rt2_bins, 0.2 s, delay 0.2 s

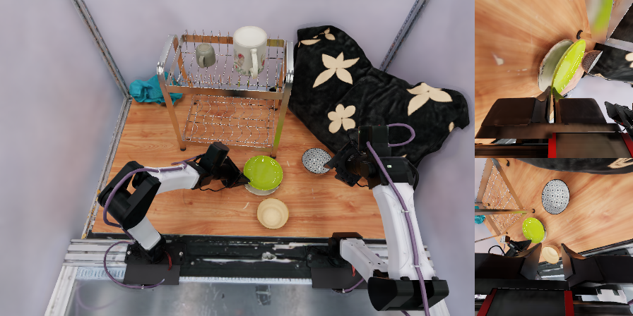R 215 -267 219, 57 5 -82, -52 -75 -41, 44. L 257 -2 55, 35 -62 -70, 37 -60 71, 4. Camera -178 7 942, 51 2 -86, 2 -100 -2

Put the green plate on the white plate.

0 128 128 128 128 128 128 129 129 127 129 128 128 128 255
